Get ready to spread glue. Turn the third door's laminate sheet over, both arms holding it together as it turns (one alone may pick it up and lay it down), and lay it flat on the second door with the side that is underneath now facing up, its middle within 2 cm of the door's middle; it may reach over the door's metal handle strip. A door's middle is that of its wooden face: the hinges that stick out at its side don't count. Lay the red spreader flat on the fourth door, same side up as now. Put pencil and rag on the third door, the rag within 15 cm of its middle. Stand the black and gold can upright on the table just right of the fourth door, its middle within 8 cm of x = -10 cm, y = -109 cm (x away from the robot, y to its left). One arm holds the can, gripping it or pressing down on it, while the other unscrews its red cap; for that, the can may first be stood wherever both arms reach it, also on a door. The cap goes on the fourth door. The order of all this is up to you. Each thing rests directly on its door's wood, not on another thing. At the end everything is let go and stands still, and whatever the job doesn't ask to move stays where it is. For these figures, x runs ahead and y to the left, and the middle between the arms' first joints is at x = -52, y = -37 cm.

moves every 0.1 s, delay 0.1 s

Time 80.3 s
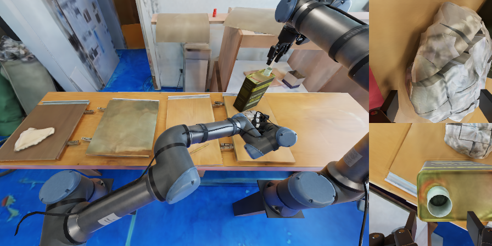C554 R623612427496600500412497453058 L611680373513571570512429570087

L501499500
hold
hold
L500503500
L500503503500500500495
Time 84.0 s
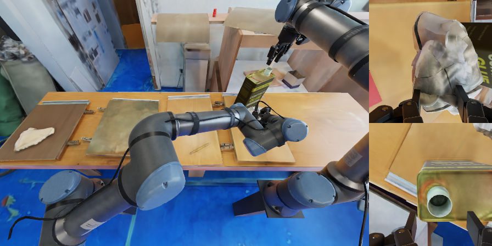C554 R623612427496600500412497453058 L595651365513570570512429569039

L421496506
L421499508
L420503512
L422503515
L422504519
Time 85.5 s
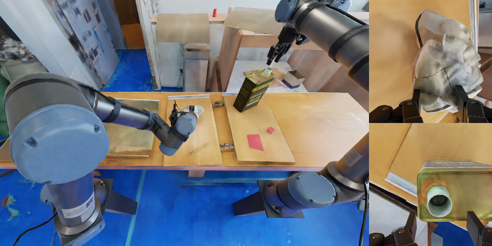C554 R623612427496600500412497453058 L511669382514570570511428569039

L494527494
L497514496
L498508498
L499503499
L499503500
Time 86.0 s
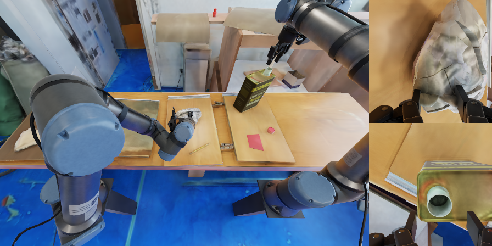C554 R623612427496600500412497453058 L509676380514570570511428569039

L499503500
L500502500
hold
hold
hold
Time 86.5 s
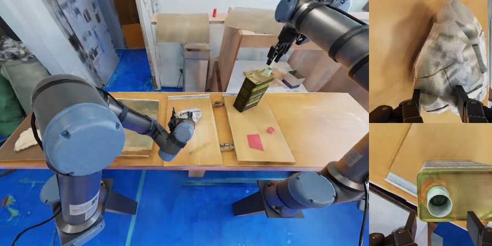C554 R623612427496600500412497453058 L509677380513570570512429569039

hold
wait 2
L500501500500500500526
L500502500500500500526
L500503500500500500526
L500503500500500500520
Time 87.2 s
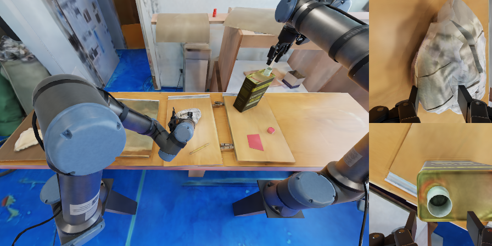C554 R623612427496600500412497453058 L509678380513570570512429569052

L499493495500500500507
L498483489
R500508499 L496466479
R500517499 L494457474
R500527498 L485446474
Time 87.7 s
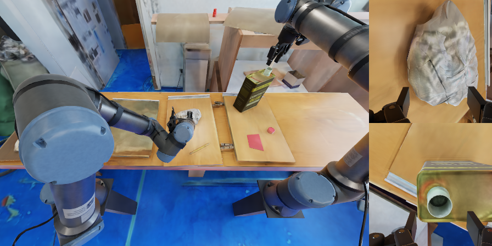C554 R623613427496600500412497453058 L508671375513570570512429569065

R500529498 L478442478
R500525498 L470441485
R500520499 L469444490
R500510500500500500460 L471453494
R500505500500500500460 L475460495
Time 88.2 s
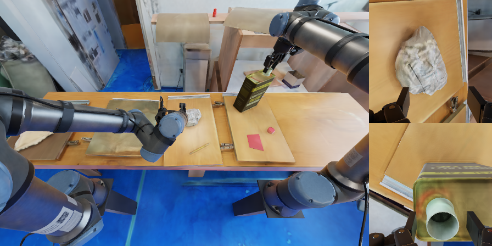C554 R623624426496600500412497453058 L496644367513570570512429569065

R500500500500500500460 L482473496
R500500500500500500460 L487480497
R500500500500500500465 L494490498
R500500500500500500465 L497495499
R500500500500500500465
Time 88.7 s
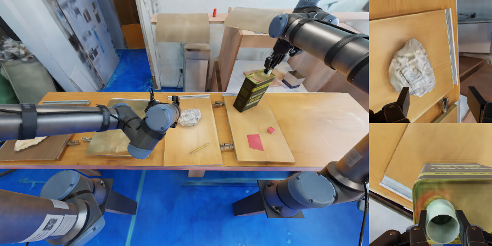C554 R623624426496600500412497453035 L491636367513570570512429569065

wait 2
R500499500
R500497500
R500494500
R500491501
R500486501
R501483501
